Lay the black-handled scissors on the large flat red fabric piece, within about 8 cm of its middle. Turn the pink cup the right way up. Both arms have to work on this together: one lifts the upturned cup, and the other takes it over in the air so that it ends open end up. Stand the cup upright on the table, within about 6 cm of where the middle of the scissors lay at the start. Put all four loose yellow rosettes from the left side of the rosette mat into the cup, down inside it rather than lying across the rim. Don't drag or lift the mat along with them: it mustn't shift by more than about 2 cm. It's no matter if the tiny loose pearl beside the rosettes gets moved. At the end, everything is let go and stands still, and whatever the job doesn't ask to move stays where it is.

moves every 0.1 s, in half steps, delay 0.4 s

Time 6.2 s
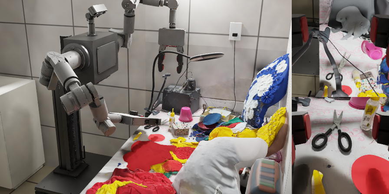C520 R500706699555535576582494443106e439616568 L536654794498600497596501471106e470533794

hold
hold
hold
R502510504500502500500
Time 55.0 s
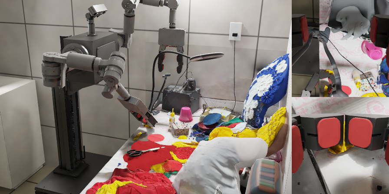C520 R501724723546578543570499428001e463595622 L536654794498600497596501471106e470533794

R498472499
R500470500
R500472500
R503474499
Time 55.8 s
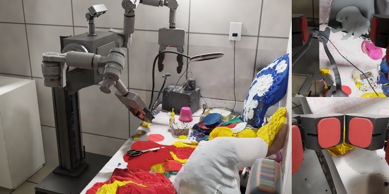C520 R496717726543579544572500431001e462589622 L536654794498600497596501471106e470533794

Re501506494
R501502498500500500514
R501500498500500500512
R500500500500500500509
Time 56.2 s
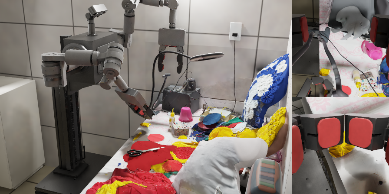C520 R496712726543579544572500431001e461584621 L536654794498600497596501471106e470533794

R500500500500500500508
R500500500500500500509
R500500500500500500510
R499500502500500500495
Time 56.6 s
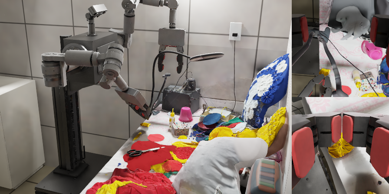C520 R496712726543579544572500431004e461585620 L536654794498600497596501471106e470533794

hold
hold
hold
R500500500500500500495
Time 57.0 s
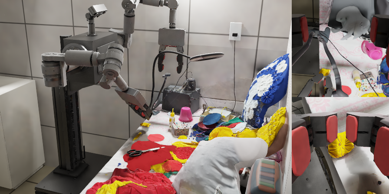C520 R496712726543579544572500431018e461585620 L536654794498600497596501471106e470533794

R500500500500500500495
R500500500500500500496
hold
hold
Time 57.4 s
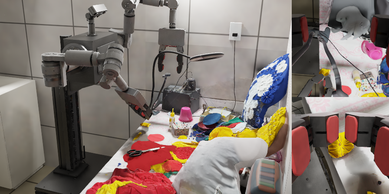C520 R496712726543579544572500431007e461585620 L536654794498600497596501471106e470533794

R500500500500500500507
hold
hold
hold
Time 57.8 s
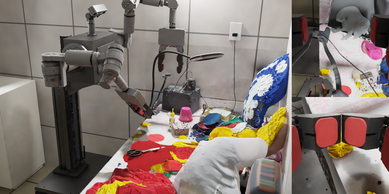C520 R496712726543579544572500431001e461585620 L536654794498600497596501471106e470533794

hold
R505498499e500500493
R518494497504500500500e498500476
R536488491511498502500e495500450
R550482479514496504500e490498428
R560478462514496504500e483498412
R561476441512494503500e475498406
R555480421511494502500e467498400
R542486404508494502500e458498402
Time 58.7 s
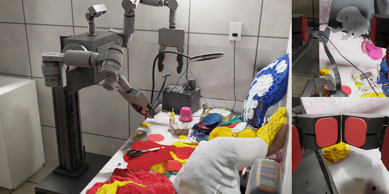C520 R501710725541577549573504432001e460585613 L536654794498600497596501471106e470533794

R528494391505492503500e454498409
R514500387502492504500e453498420
R502504396500496504500e456498434
R496506418500496504500e464500451
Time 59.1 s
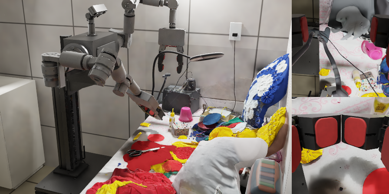C520 R513706711537573557576511436001e455585594 L536654794498600497596501471106e470533794

R493506446e478502470
R498502480e490500489
R500500496
hold
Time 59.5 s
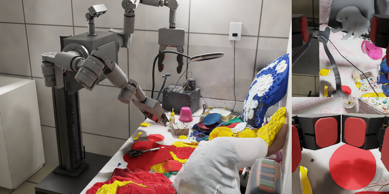C520 R516706690533573559578514439001e446584579 L536654794498600497596501471106e470533794

hold
hold
R506500501e502500504
R525498501499494495500e508506507
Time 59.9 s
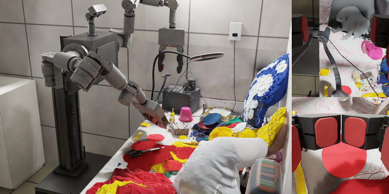C520 R516706685532574560579514440001e444584576 L536654794498600497596501471106e470533794

R548496501496488491500e515518509
R564496499496486488500e521528512
R570502489496484488500e521536515
R574510477493484489500e523542516
R571520464491488492500e524546519
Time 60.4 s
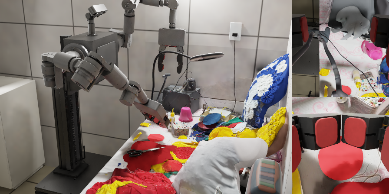C520 R520706685532573560581512442001e445586577 L536654794498600497596501471106e470533794

R558532451489490498500e521546520
R546538444490494501500e519542519
R531538444491498504500e514536515
R519532453492498505500e510528511
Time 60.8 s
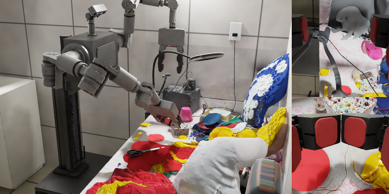C520 R537707680532574559587501451001e450594580 L536654794498600497596501471106e470533794

R508522472e506518506
R501510491e500506500
hold
hold
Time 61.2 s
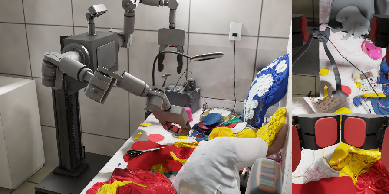C520 R545713669530578556588499453001e453601583 L536654794498600497596501471106e470533794

hold
hold
R505502510
R511504521
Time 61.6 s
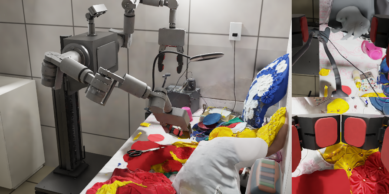C520 R545716667529578555589500454001e454603585 L536654794498600497596501471106e470533794

R511506528
R512506526498498499500e516492535
R508506521e514488534
R511502521
R513504522
R508506521500498500500
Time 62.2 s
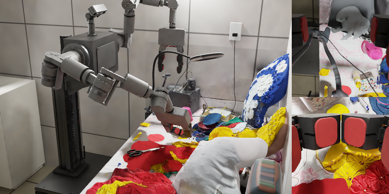C520 R547717671528579555589500454001e455604588 L536654794498600497596501471106e470533794

R507504519
R507504516
R507504516
R506504513502498501500e510500527
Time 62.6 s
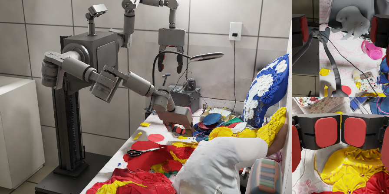C520 R550718676529579555589499455001e458603594 L536654794498600497596501471106e470533794

R506504513e508500528
R504500509
R502502508
R503506507
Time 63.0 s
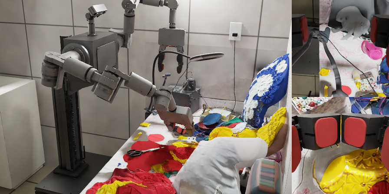C520 R551719678528579555590499456001e459604597 L536654794498600497596501471106e470533794

R503506507
R503506507
R503506507
R501506503
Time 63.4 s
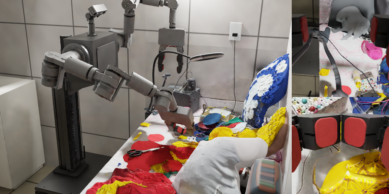C520 R552719680528578556590500456001e461605601 L536654794498600497596501471106e470533794

R501506503
R502506501
R501506503
R500504500
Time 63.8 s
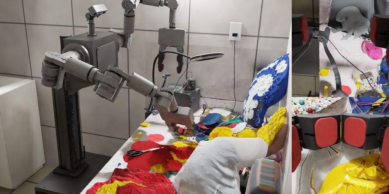C520 R552720681528578556590500456001e461606603 L536654794498600497596501471106e470533794

R500504500
R500504500
R500506500
R499506502
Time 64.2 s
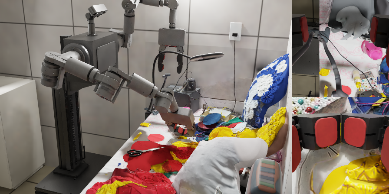C520 R553721682528578556590500456001e461607603 L536654794498600497596501471106e470533794

R499506502
R498508499
R498508499
R500508500
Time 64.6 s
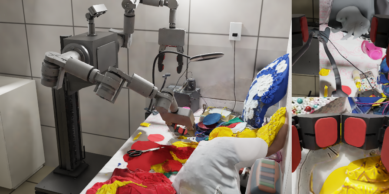C520 R553721682528578556589500455001e461607603 L536654794498600497596501471106e470533794

R500508500
R497508501
hold
hold
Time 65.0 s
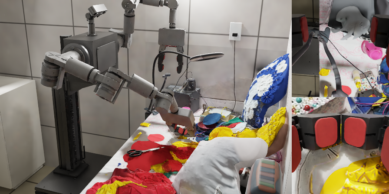C520 R553721682528578556589501455001e461608604 L536654794498600497596501471106e470533794

hold
hold
hold
R500502500
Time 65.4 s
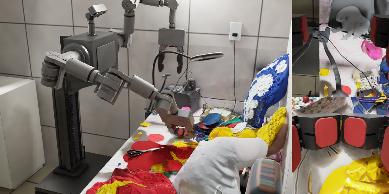C520 R553724682527578556590500456001e461609604 L536654794498600497596501471106e470533794

hold
hold
hold
hold
R500502500
R500504500
hold
hold
hold
hold
hold
R500504500
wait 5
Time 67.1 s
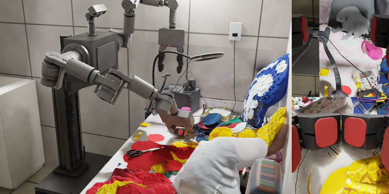C520 R553724682527578556590500456001e461610605 L536654794498600497596501471106e470533794

R498502499
hold
hold
hold
hold
R500502500
R500504500
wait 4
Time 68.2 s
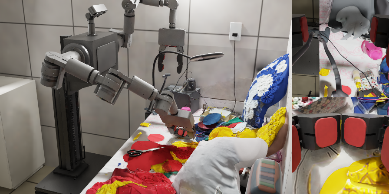C520 R553724683528578556590500456001e461610605 L536654794498600497596501471106e470533794

R498504499
R500506500
R500504500
hold
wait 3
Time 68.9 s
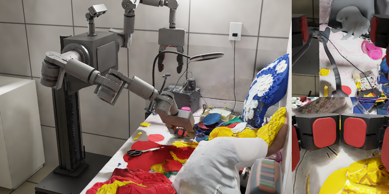C520 R553725683528578556590500456001e462610605 L536654794498600497596501471106e470533794

R493500489498502499500
R486500480498506499500
R489500479499510502500
R490502482499510502500
R488502488500510500500
R490502489500510500500
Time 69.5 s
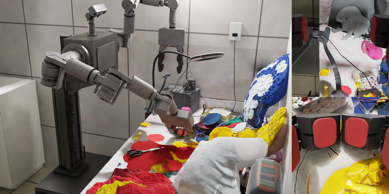C520 R552724682529578556589499455001e461609603 L536654794498600497596501471106e470533794

R492502490500510500500
R491502492500510500500
R490502494500510500500
R490500494500510500500
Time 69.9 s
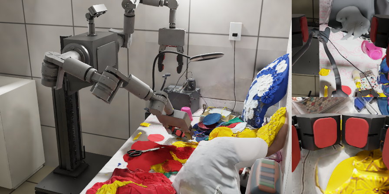C520 R550724680533578553586499448001e459604596 L536654794498600497596501471106e470533794

R489500496499510502500
R489502496499510502500
R489502498500510500500
R488502500500510500500
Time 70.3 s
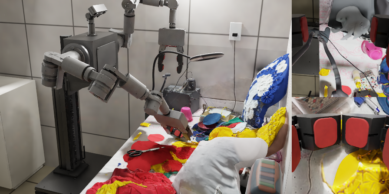C520 R548724679536578551582499443001e457602593 L536654794498600497596501471106e470533794

R488502500500510500500
R488500500500510500500
R488500500500510500500
R488502500500510500500
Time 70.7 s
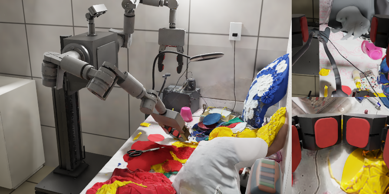C520 R546724678540578548578499437001e456599591 L536654794498600497596501471106e470533794

R488502500499510502500
R487502502499510502500
R487502502500510500500
R487502502502510501500
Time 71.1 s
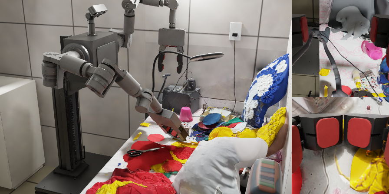C520 R544724678543578545573499432001e456596591 L536654794498600497596501471106e470533794

R487502502502510501500
R489502503500510500500
R488502504500510500500
R487502506501510503500
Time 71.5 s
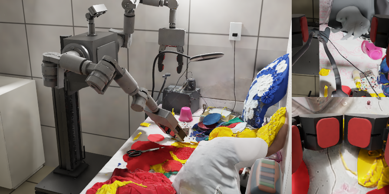C520 R542724678547578541568498427001e456592593 L536654794498600497596501471106e470533794

R485502505501510503500
R485502505500510500500
R487502506500510500500
R489502507502510501500
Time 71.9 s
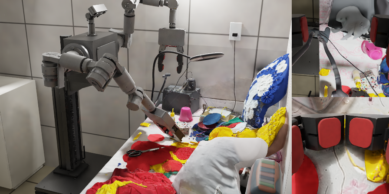C520 R540724679549578539563498422001e456590595 L536654794498600497596501471106e470533794

R489502507502510501500
R489502507499510502500
R489502510499510502500
R491502511502508501500
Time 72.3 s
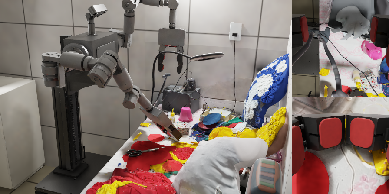C520 R538724680552578535558498418001e457588599 L536654794498600497596501471106e470533794

R492502509502506501500
R493502508500506500500
R493502508500506500500
R495502509
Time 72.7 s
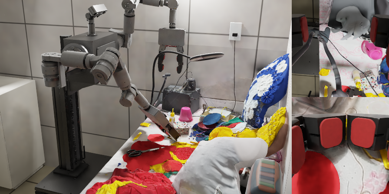C520 R536725681554578531552498415001e458586604 L536654794498600497596501471106e470533794

R496502507501504503500
R494502506501506503500
R494502506
R496502507500504500500
